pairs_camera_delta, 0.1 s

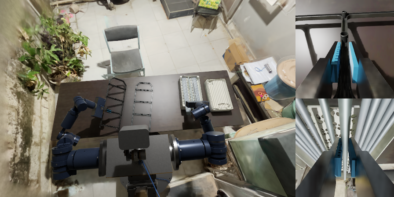R 389 29 1216, 1 -13 99, -100 1 1, 8. L -336 115 1226, 53 33 78, -12 94 -32, 11. Camera 1277, -1 -37 -93

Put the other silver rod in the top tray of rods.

R: position x=+1 y=+2 z=+4 rotation rx=-0.7 ry=+0.1 rz=+0.0 grip=-8 | L: position x=+6 y=+8 z=+9 rotation rx=-0.6 ry=+5.2 rz=-2.0 grip=-11
